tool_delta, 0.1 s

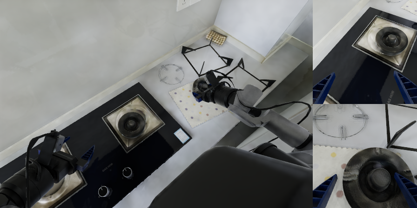R 243 717 505, -30 64 70, 86 -14 49, 97. L -273 575 166, 26 62 75, 95 0 -32, 97. Camera 741, 0 87 50, 100 0 0

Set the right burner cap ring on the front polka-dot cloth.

R503502498500500500501 L500500500500500500501
